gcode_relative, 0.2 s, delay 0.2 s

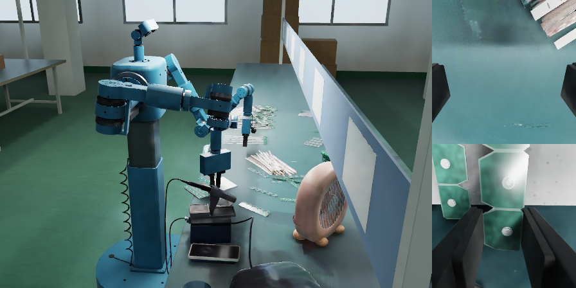R 340 -88 46, -1 -4 -100, 75 67 -3, 23. L 453 413 78, -4 1 -100, 0 -100 -1, 72. Camera 522 -1774 862, -10 93 -34, 99 11 0

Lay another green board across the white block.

T1 G91 G1 X0.4 Y-0.1 Z-0.3 A0.0 B0.0 C0.0 S17.2
